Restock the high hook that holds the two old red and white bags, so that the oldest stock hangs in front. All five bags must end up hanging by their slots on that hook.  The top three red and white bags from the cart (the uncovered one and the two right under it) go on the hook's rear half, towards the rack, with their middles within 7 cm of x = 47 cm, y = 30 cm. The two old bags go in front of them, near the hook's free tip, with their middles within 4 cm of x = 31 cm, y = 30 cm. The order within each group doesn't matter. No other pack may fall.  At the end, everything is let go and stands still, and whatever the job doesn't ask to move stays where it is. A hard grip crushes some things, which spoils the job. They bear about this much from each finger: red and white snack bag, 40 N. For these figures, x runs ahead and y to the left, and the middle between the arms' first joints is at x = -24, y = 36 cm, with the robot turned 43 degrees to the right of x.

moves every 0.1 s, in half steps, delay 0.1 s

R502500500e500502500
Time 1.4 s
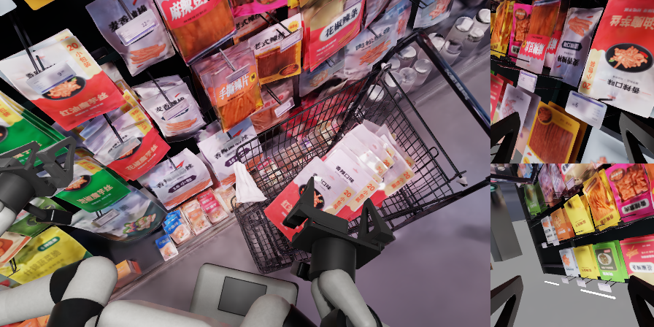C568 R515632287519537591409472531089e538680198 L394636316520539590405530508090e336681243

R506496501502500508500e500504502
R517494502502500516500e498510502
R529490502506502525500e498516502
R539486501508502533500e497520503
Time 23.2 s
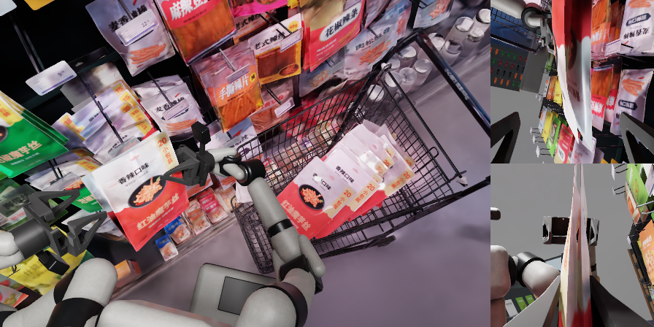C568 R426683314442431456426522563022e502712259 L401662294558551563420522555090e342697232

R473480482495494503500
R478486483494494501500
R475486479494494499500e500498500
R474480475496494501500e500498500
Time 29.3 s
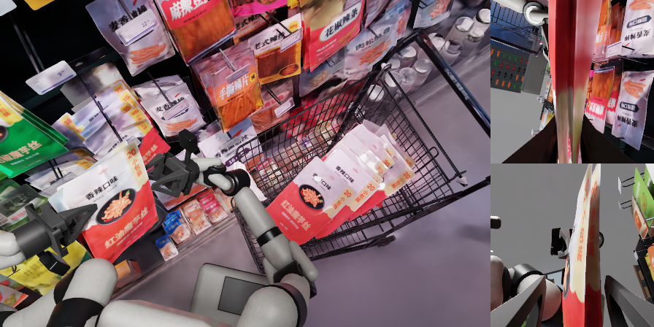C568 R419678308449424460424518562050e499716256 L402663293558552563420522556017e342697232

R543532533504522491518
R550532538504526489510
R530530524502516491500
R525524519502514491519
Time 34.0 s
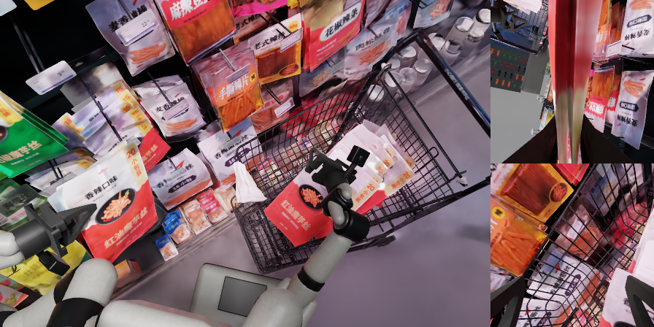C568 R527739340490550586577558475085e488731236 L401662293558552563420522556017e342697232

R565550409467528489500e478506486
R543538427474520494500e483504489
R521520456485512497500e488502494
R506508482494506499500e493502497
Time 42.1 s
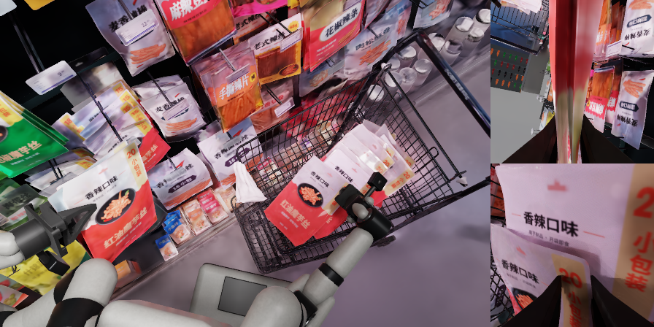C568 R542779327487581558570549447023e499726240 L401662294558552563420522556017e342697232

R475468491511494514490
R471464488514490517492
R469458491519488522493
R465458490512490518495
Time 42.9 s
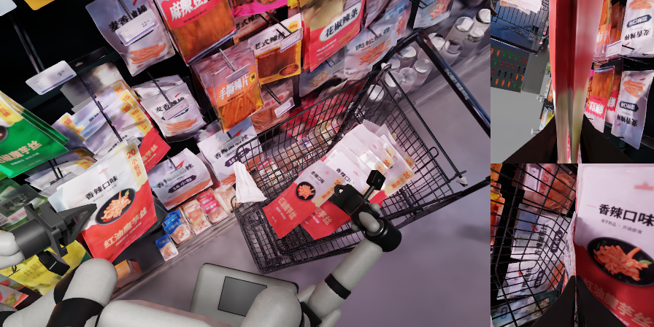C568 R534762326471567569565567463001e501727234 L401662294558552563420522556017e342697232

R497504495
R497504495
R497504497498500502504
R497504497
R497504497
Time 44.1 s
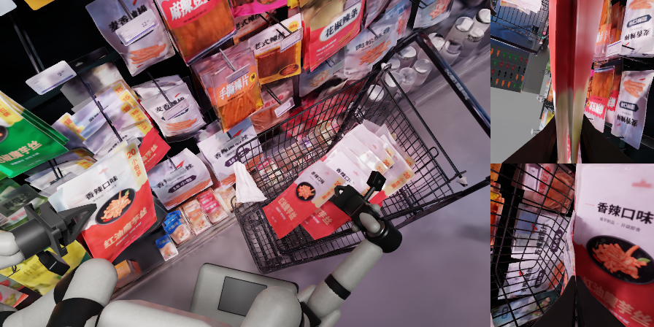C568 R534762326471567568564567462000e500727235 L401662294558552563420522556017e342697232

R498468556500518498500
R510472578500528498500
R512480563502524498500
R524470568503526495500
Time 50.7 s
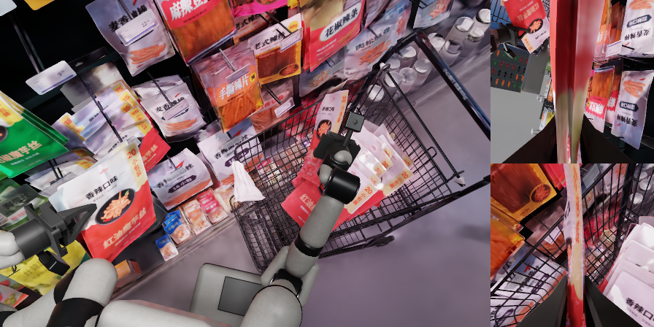C568 R528726353496561579593532480013e494722252 L401662294558552563420522556017e342697232

R504450483521468485500
R499454478522470489500
R504454474522472491500
R494456473523472495500e550494441
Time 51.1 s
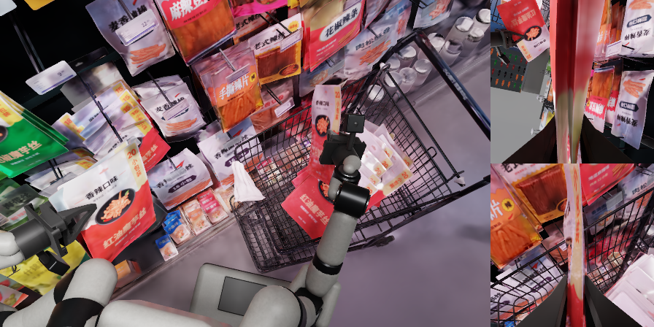C568 R527717351482548586597525506013e505723241 L401662294558552563420522556017e342697232

R487456472524472499500e542494443
R487458470526472498500
R485458471527472500500
R481458471525472502500
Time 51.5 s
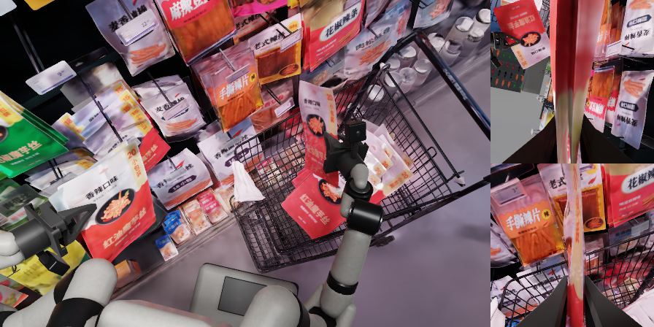C568 R523709346464532587593523530013e511723231 L401662294558552563420522556017e342697232

R479456472525470502500
R476456475525470502500
R474458477523472503500
R467460481522470505500
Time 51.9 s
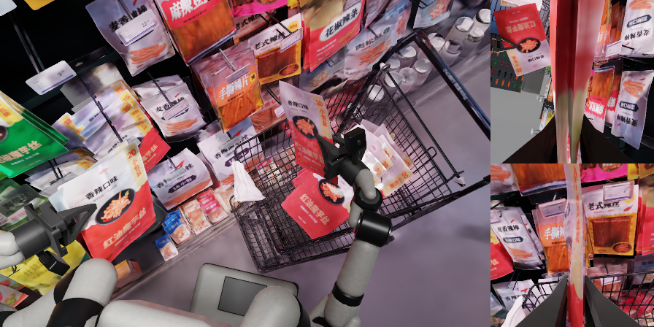C568 R518701342447517583584519550013e512723226 L401662294558552563420522556017e342697232

R463456484520468508500
R455458492517468511500
R444456498517466511500
R435456503513464513500e518484527
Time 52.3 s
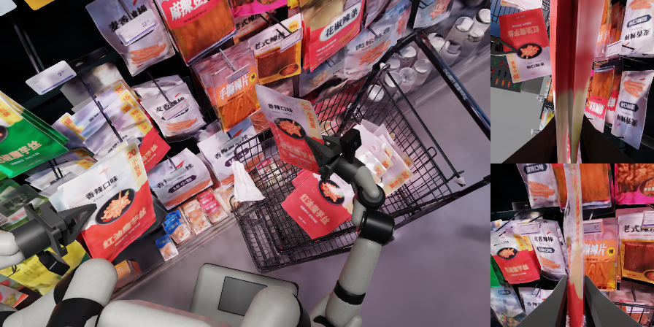C568 R508694339427501568568516572013e513722227 L401662294558552563420522556017e342697232

R438456506511466514500e518482533
R462468505506480507500
R462468505506480507500
R450466507507474511500
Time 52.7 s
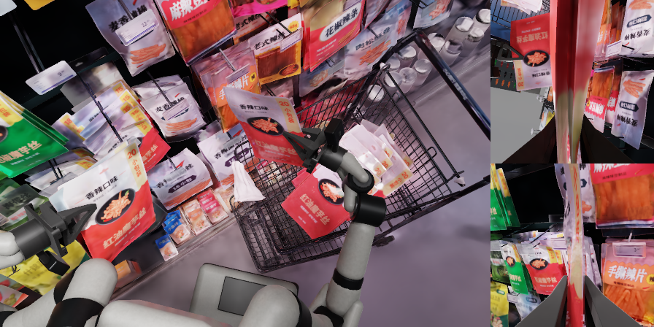C568 R496689340416491553552516584013e515720232 L401662294558552563420522556017e342697232

R452470505507476511500
R456466504507480511500
R450464505505478511500
R440466506503476512500
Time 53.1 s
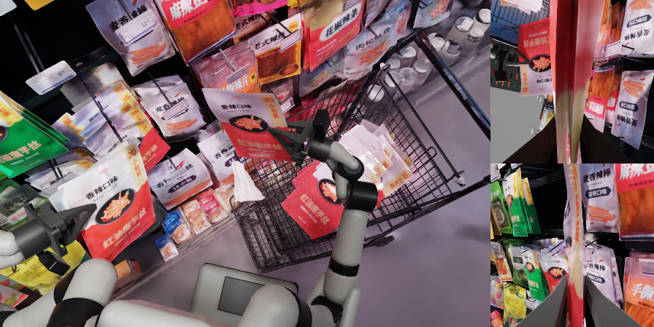C568 R486685341409484538535518592013e515718238 L401662294558552563420522556017e342697232

R443466503502478510500
R441470503500478508500
R431470504498476509500
R457476502497486507500
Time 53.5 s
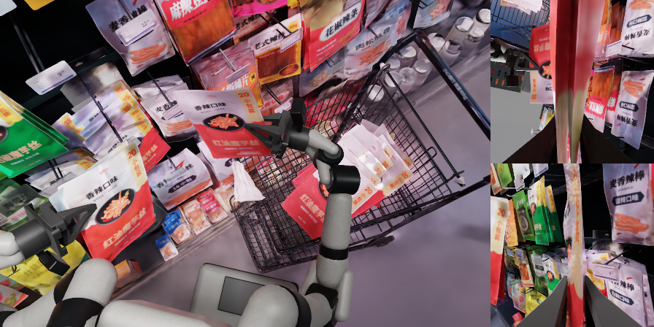C568 R474681342405479525521519596013e513717244 L401662294558552563420522556017e342697232

R459476501497488505500
R447480502493486504500
R426478501491482506500
R457480502495490505500
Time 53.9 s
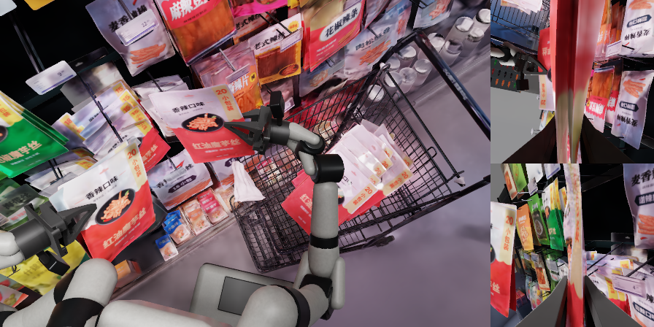C568 R461678342404476513507524597013e511715250 L401662294558552563420522556017e342697232

R460482505495490503500
R448484506490488502500
R427480502491482504500
R455480502495490503500
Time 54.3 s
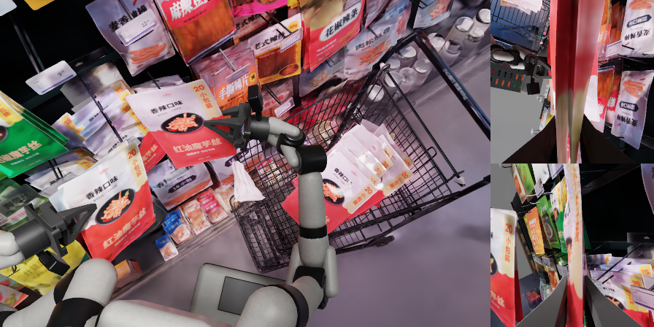C568 R449676342404474506498529596013e507714255 L401662294558552563420522556017e342697232

R460482505495492503500
R453486502492490502500
R444480498495486503500
R459480499497490503500
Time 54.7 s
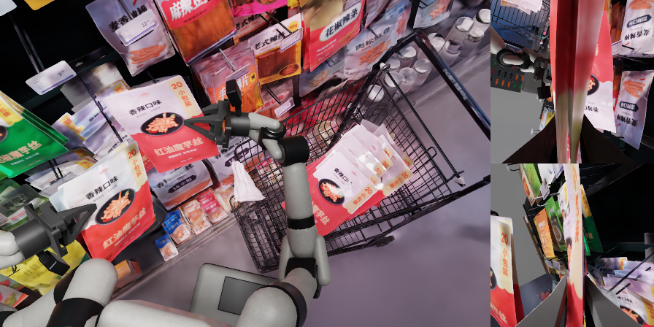C568 R439675342404473499489534594013e504712260 L401662294558552563420522556016e342697232

R472484502498492502500
R475490500498494500500
R479492499498496500500
R485490499500496500500
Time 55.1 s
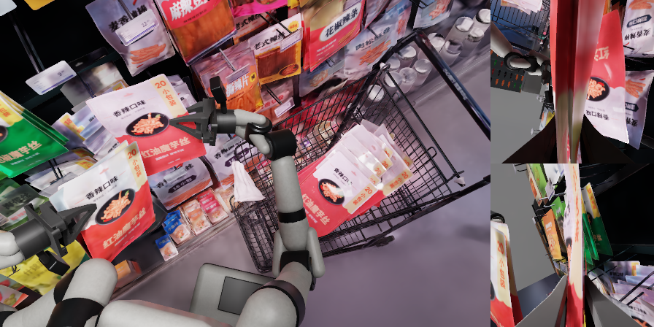C568 R432673342404472494484535592013e501711263 L401662294558552563420522556016e342697232

R488492501
R488492501500496500500
R489492498
R487490499500496500500
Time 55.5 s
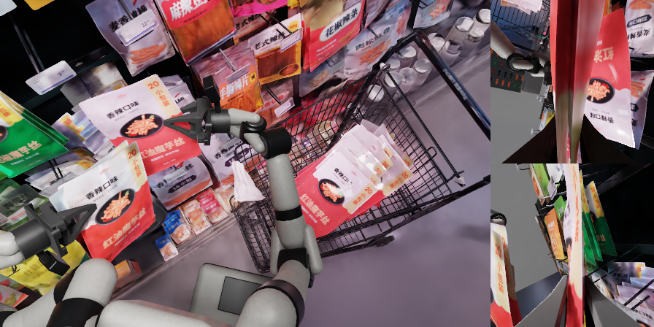C568 R429673341404472492482535592013e500710264 L401662294558552563420522556016e342697232

R492492500
R498492500
R502494500
R502494502
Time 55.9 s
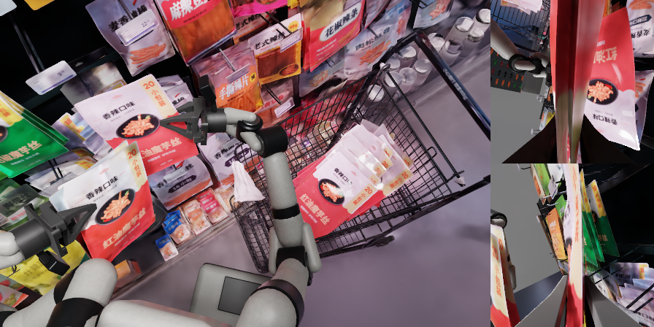C568 R427672341405472491481535592013e499710265 L401662294558552563420522556016e342697232

R504494501
R504494501
R502496500
R502496500
R502496500
R502496500
R502496500
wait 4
R504488528500508502500
R509476555501516506500
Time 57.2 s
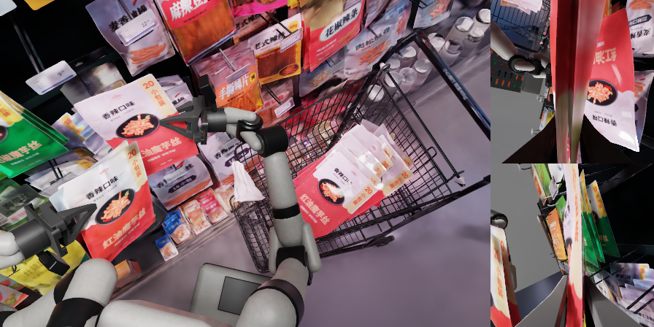C568 R428671341405471491481535592013e499709266 L401662294558552563420522556016e342697232

R505462556501516506500
R499456541501512504500
R493448522500506502500
R492446510
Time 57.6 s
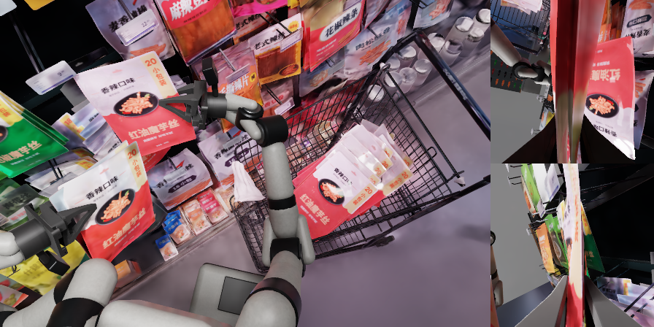C568 R428664350405468498487534593013e496706270 L401662294558552563420522556016e342697232

R502466500498486502500
R513482493497472503500
R497496486494472501500
R475500479494480499500
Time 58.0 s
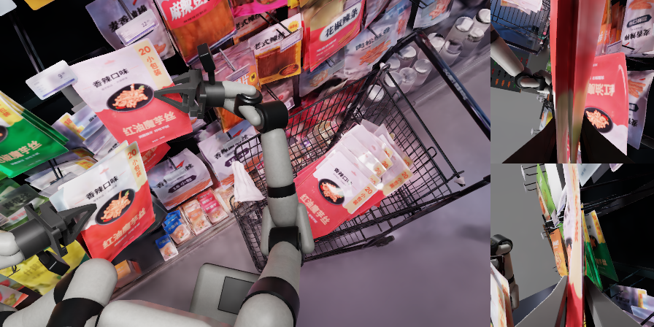C568 R429656350407466488476535591013e495700275 L401662294558552563420522556016e342697232

R450502470493490497500
R433502466493496497500
R450502477
R453504482494502499500
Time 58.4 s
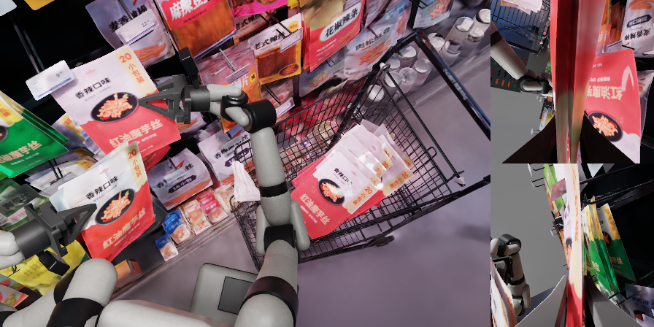C568 R420655344407466483470538588013e492700276 L401662294558552563420522556016e342697232

R452504486493506497500
R457500483
R464500488496504499500
R469502497495508497500
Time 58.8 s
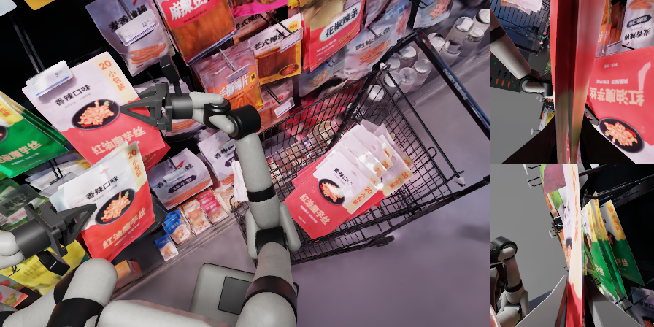C568 R412655341407467486473541587013e488703275 L401662294558552563420522556016e342697232

R465498490496504499500
R475502491
R483500496498504498500
R481502498
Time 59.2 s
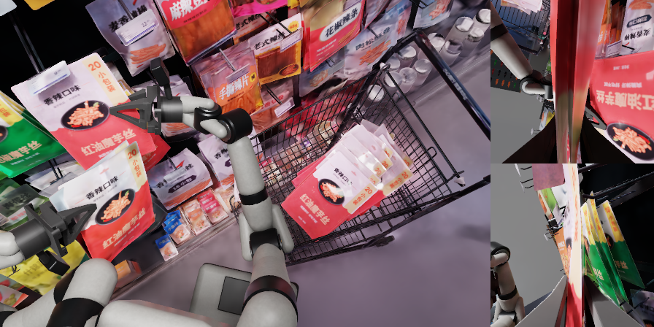C568 R407654340406468490476543587013e484705274 L401662294558552563420522556016e342697232

R480500494
R480502494498502498500
R483502496
R480500494498502500500
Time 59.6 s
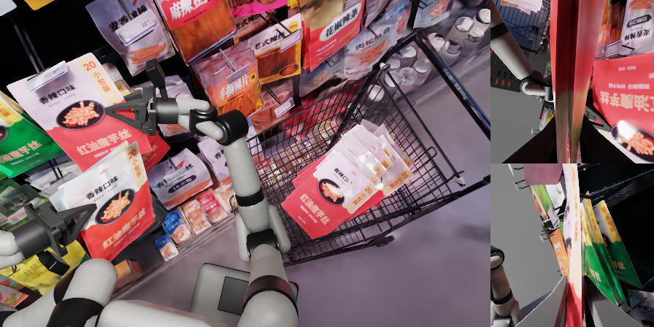C568 R404654340405469492478544587013e482705274 L401662294558552563420522556016e342697232

R480500494
R487498495
R493498497
R495500497
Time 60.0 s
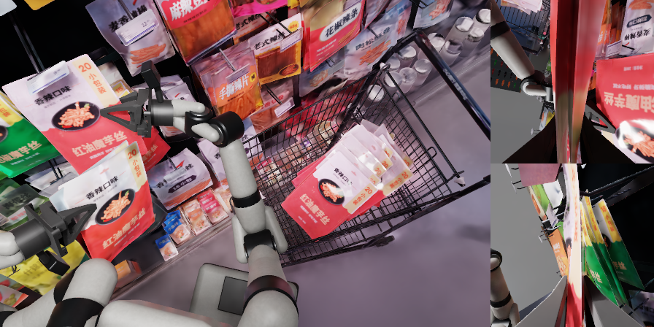C568 R402654339405469493479545587013e481706274 L401662294558552563420522556016e342697232

R495498497
R495498497
R495498497
R495500497
R498498498
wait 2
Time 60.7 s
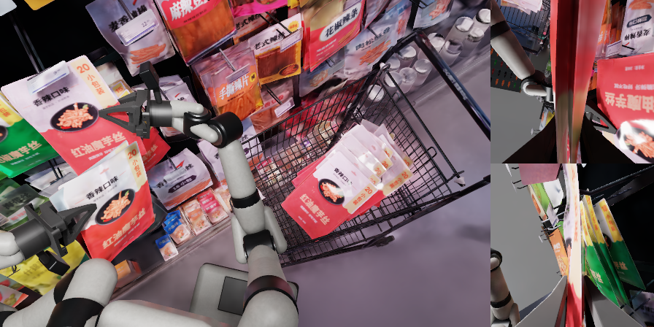C568 R401654339405469493479545587013e481706273 L401662294558552563420522556016e342697232

hold
R497502505500502498500
R495508507
R493508506
R492512508
R492516510
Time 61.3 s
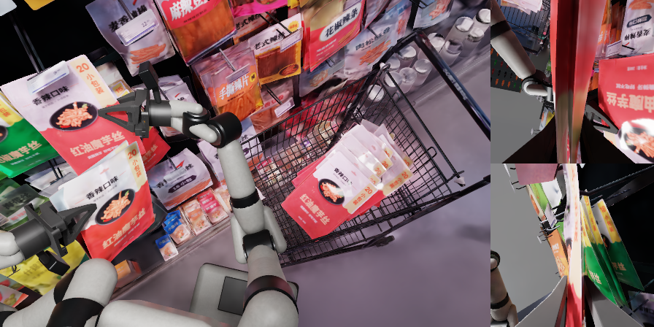C568 R401655339405468494479545587013e481706273 L401662294558552563420522556016e342697232

R494516508
R494514508502500498500
R492512508
R494512510502500498500
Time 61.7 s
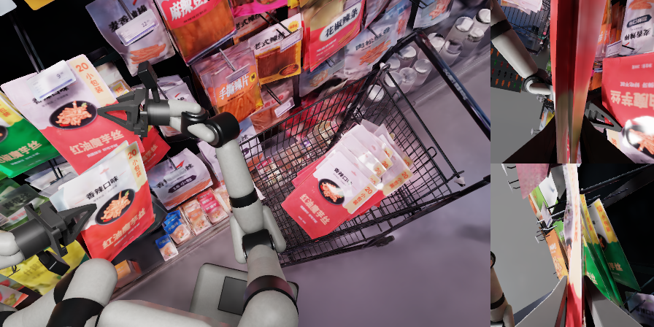C568 R399656341405468494480544588013e480706274 L401662294558552563420522556016e342697232

R494512512504502499500
R493512514506504499500
R493514514505504497500
R493514516505504497500
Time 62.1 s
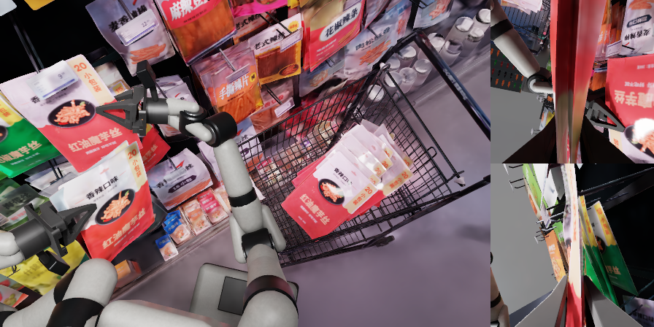C568 R399656342406467493479541589013e480705274 L401662294558552563420522556016e342697232

R494516518505504497500
R500500500500500500500
R500500500500500500500
R498506502
